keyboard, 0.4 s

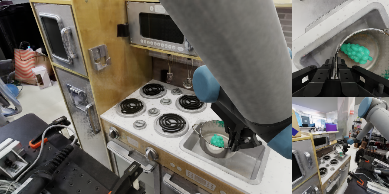R 234 443 396, -3 100 8, -32 -8 94, 7. Camera 507, -3 55 83, 100 5 0

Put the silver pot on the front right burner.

> a8 r10 w6 x7
